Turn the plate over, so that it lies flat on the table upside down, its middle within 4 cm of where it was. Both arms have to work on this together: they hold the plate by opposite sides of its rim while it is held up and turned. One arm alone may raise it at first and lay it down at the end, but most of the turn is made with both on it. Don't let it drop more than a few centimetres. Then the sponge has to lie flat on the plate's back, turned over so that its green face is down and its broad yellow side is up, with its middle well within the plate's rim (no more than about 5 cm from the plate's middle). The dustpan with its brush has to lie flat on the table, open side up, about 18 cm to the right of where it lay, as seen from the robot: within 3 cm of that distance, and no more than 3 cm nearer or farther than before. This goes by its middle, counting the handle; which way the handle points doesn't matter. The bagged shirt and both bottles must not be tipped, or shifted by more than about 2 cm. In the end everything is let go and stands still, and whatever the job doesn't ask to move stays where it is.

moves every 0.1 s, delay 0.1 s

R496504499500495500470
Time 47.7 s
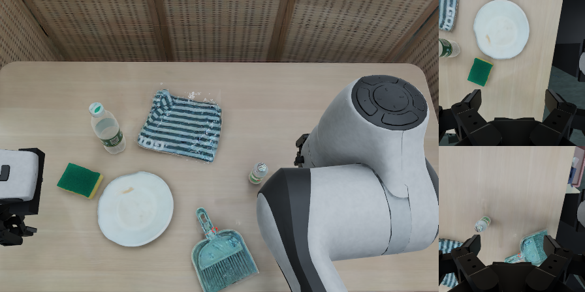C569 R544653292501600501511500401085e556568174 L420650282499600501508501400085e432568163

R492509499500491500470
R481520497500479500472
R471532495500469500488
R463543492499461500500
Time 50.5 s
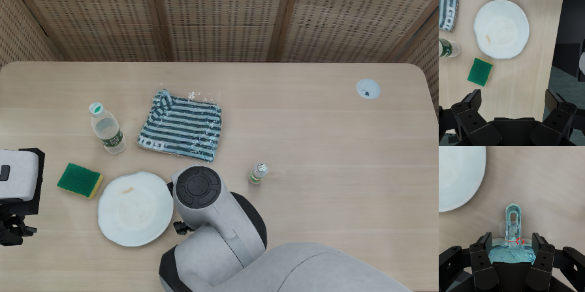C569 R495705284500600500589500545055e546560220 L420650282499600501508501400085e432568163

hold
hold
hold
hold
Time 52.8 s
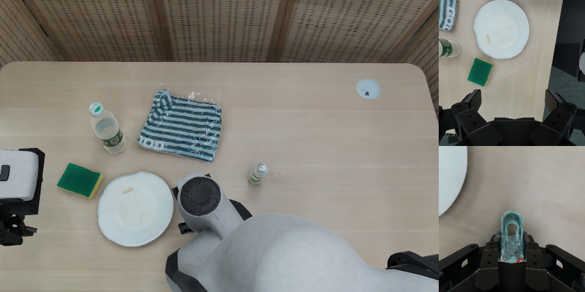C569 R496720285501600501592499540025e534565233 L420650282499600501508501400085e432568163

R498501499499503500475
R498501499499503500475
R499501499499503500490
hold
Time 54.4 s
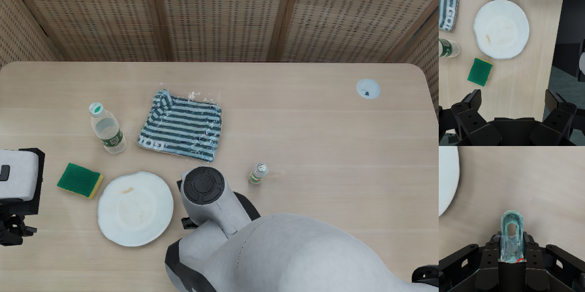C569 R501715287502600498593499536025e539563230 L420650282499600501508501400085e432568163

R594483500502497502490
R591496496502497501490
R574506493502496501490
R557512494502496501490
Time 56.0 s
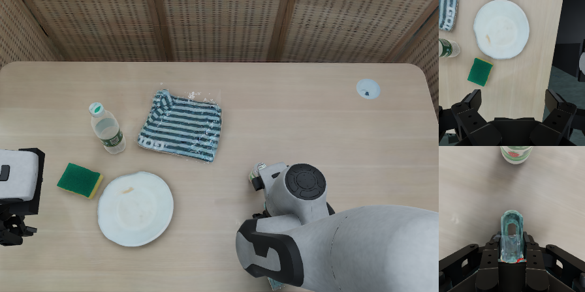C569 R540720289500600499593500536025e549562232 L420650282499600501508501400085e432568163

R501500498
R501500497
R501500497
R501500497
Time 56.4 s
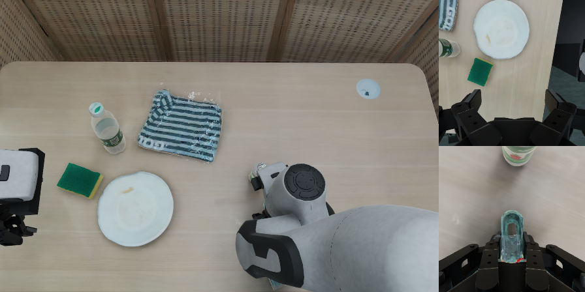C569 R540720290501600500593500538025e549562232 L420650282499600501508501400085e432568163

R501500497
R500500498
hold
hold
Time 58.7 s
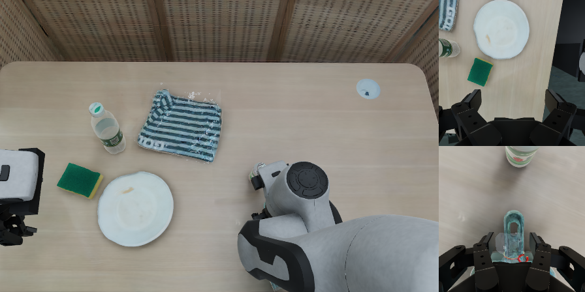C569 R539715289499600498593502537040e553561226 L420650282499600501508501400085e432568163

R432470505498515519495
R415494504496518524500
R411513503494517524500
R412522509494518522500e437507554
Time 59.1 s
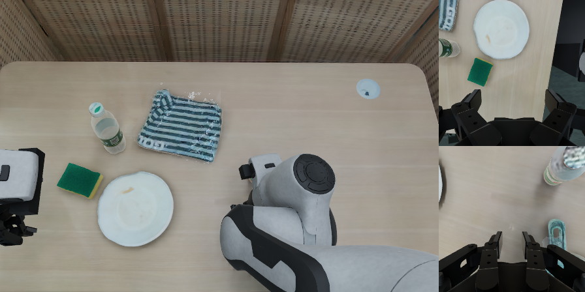C569 R522703289479598500595521525028e560560214 L420650282499600501508501400085e432568163

R410527517494520522500e416511554
R411528521495520521500e408514550
R407528522495520521500e407518546
R415527519495516518500e416519539
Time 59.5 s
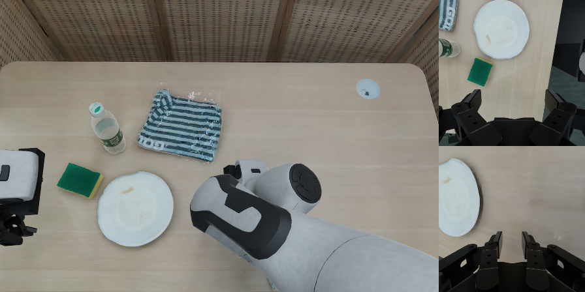C569 R500706288456590501589544507028e550560223 L420650282499600501508501400085e432568163

R427524519496513514500e426519532
R452521519498507507500
R477517519499503502500
R493511518
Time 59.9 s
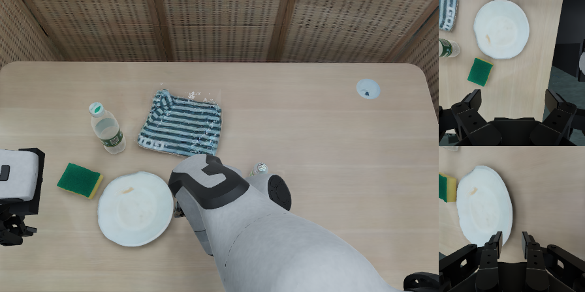C569 R481710289443582503582557494028e535563230 L420650282499600501508501400085e432568163

R498506515
R498504512
R497504510
R497505508
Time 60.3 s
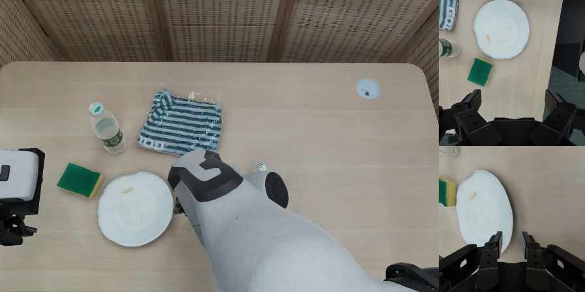C569 R480711291442581504581558493028e532564231 L420650282499600501508501400085e432568163

R498506505
R499506502
R499505501
hold
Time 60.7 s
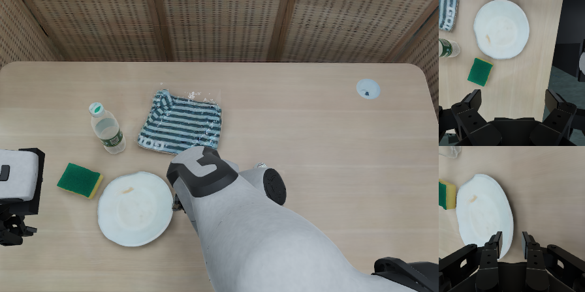C569 R480712293443582504582558494028e530565232 L420650282499600501508501400085e432568163

hold
R500498500
R500497499
R500497499
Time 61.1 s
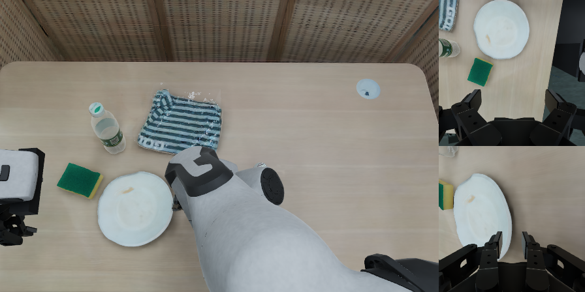C569 R480713293443582504582557494028e529566233 L420650282499600501508501400085e432568163

R500497499
R500497499
R500497499
R500497499
R500497499
R494504498
R490510498
R487514497
R487519498
R488521499501498497500
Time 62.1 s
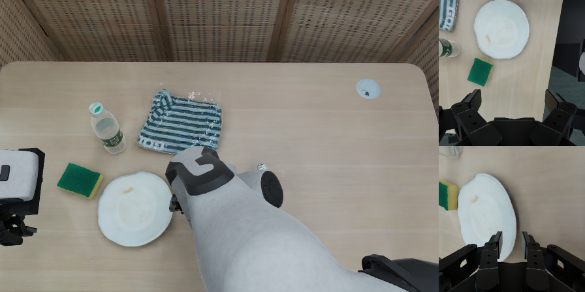C569 R477713293441580505580559492028e528566233 L420650282499600501508501400085e432568163

R490522500501498497500
R491521501500498497500
R493519501500499497500
R494518502500499497500
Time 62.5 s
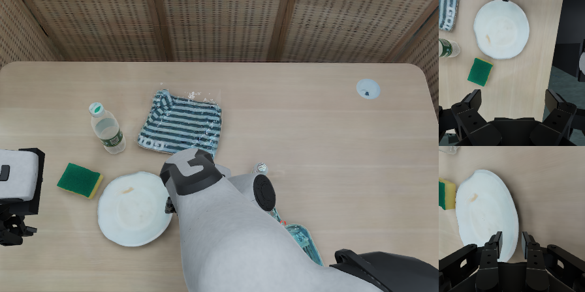C569 R474716292441581505580559493028e524568234 L420650282499600501508501400085e432568163

R493517501
R493517501
R495515501
R497513500
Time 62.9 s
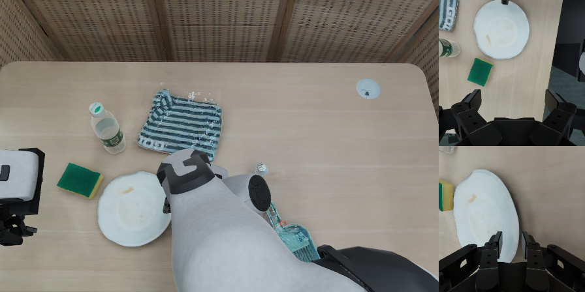C569 R473718293441581505581559492028e521569234 L420650282499600501508501400085e432568163

R498512500
R498511500
R498510500
R499509500
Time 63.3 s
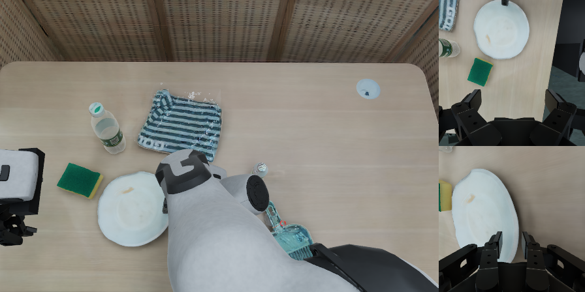C569 R472719293442581505581558493028e520570235 L420650282499600501508501400085e432568163

R500507501
R501504501
R501501501
hold
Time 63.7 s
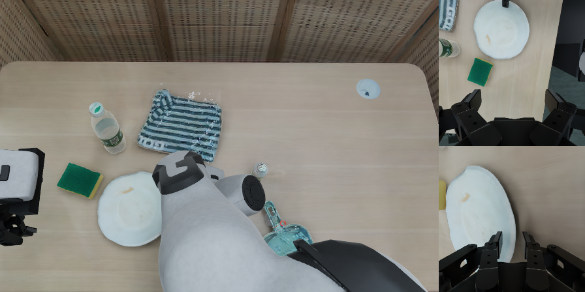C569 R472721292443582504582557494028e518571236 L420650282499600501508501400085e432568163

R500498501
R500498501
R500498501
R500498501
R500498501
R500498501
R501498501
R501498500
R501498499
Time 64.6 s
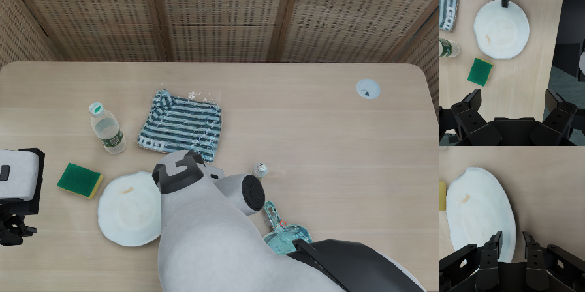C569 R472721293443582504582557494028e518571236 L420650282499600501508501400085e432568163

R501499499
R500499498
R500499498
R497499499
R495499499
R492499500
R490499501
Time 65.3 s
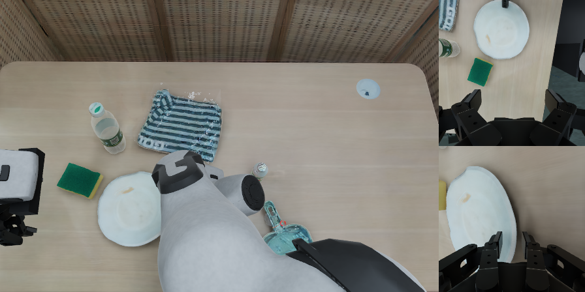C569 R471721293443582504582557494028e518571236 L420650282499600501508501400085e432568163

R492500502
R495501502500501500472
R498502501500501499472
R499502501500501499474
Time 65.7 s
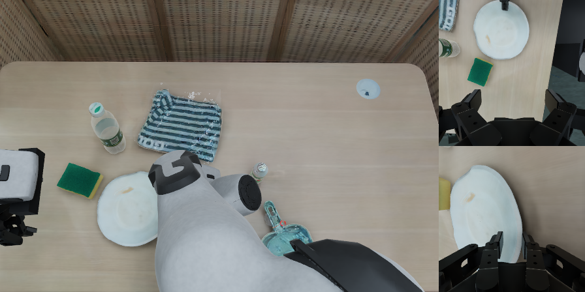C569 R469721293442581504581558494026e517571236 L420650282499600501508501400085e432568163

R499502501500500499488
R500503500500500499488
R500503500500500498488
R501503500
R501503500
R501503499
R501503499
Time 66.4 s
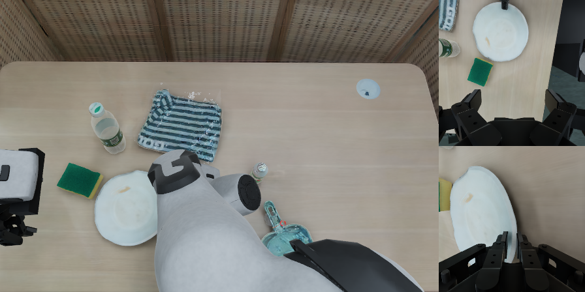C569 R469720293442581504581558494012e517571236 L420650282499600501508501400085e432568163

R501503499
R501503499
R501503499
R501503499
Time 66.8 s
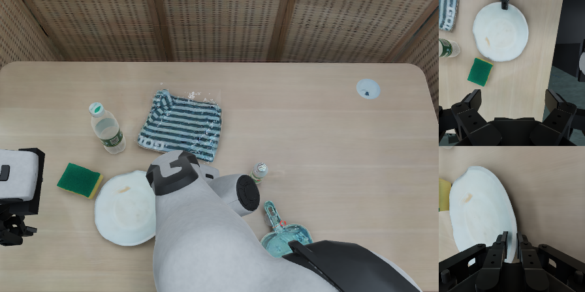C569 R469720293443582505582557494012e517571235 L420650282499600501508501400085e432568163

R501503500
R501503500
R501503500
R501503500
R501503500
R501502500
hold
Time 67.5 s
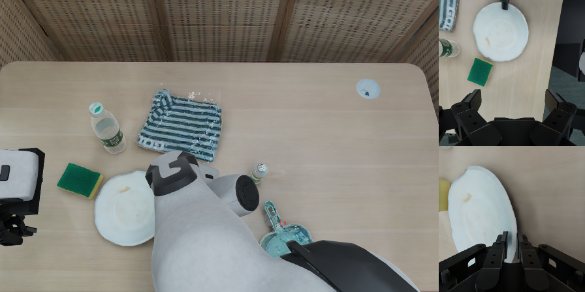C569 R469721293443582505582557494012e517572235 L420650282499600501508501400085e432568163

hold
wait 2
R500496500500500505490 L502501500498497497460
R500491500500500509490 L504501500496493495460
R499479500501500519490 L510502500490485488460
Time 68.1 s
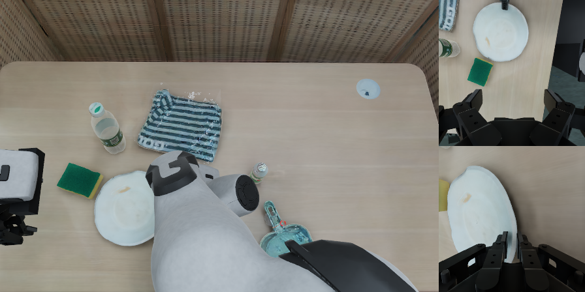C569 R469721293443582504582557494012e517572235 L420650282499600501508501400082e432568163

R499466500502500529490 L514503501485478482473
R502450500504500538490 L516504505481472478489
R506436500505501543490 L516505509478469476500
R517422499505501538491 L516507510476468474500
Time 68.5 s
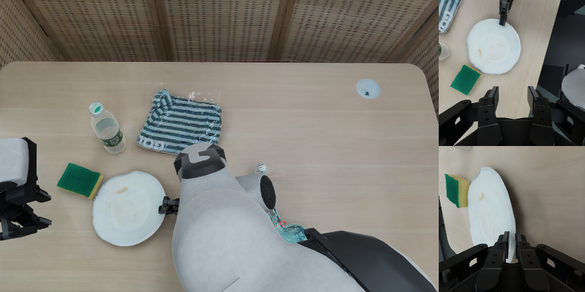C569 R468717293425566502566575494008e520571238 L425651280517598491528487405040e430565169

R526412497505500531493 L516507511476468474500
R532405494505497521494 L516506511476468474500
R534400491505495516495 L516505510476467474500
R535397489504495513495 L517503509476467474500
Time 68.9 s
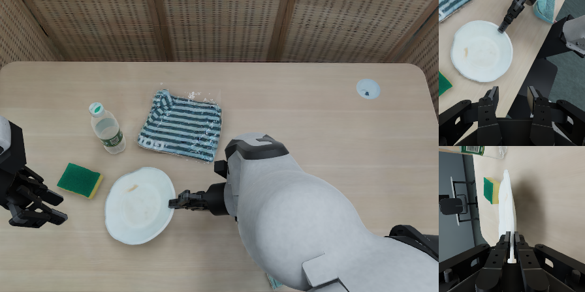C569 R476702294413549500549587496005e533567238 L430653281547586482549457424040e428561182

R536399488503496511495 L517502508477468474500
R537403486503496510495 L516502507477468474500
R537408484504496510495 L517503507477468474500
R533419484504497509495 L517505505477468474500
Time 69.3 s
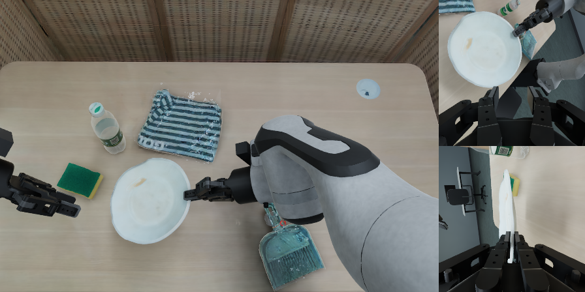C569 R488680294411546493546589499005e557561223 L436653283574566485554429454040e425560190

R529429483504497509495e554510426 L517506504477468474500
R521444482504497508495e537510440 L515505503480472477500
R514457482504496507495 L513504502482475479500
R507471483503497505495 L510502501486481484500
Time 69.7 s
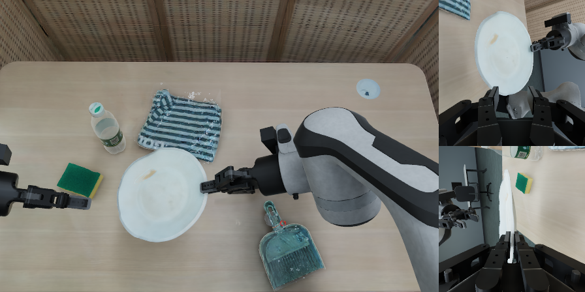C569 R497663294410543492543590500005e571562208 L441655284590544499543411486040e423560194

R502479483503497505495 L507501501489485487500
R500483484503498504495 L504500502493491492500
R500484485503498505495 L502499502496494495500
R500484485503498505495 L500498503497496497500
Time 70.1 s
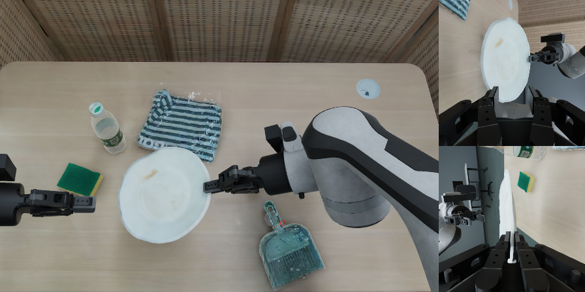C569 R498661294410543491543590500005e573562206 L443655284594534507534406500040e423560194

R500484486503498505495 L500498503498497497500
R501484488504498504495 L499499502498497497500
R500484492504499504495 L499499502498498498500
R500485496504500503495 L499499501498498498500
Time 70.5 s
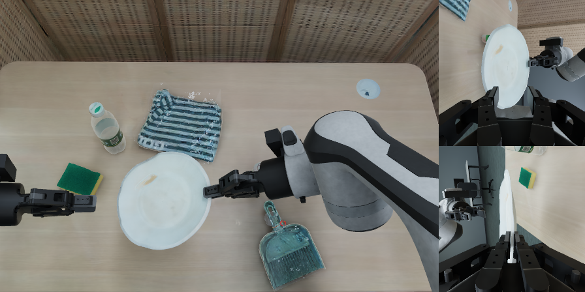C569 R498661291409541489541591501005e573562204 L443655285594533508533406501040e423560194

R499488498504500503495
R499493500
hold
R500503502
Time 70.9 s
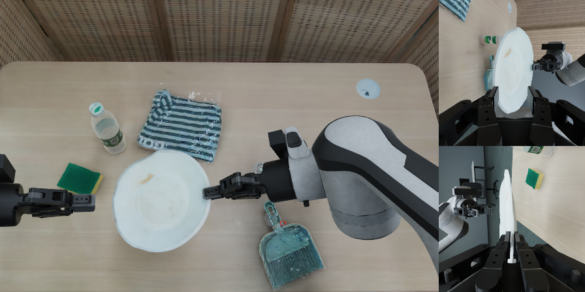C569 R498656289408538491538592504005e576564199 L443655285594532510532405503040e423560194

R500505503
R500505503
R500505503
R501504503
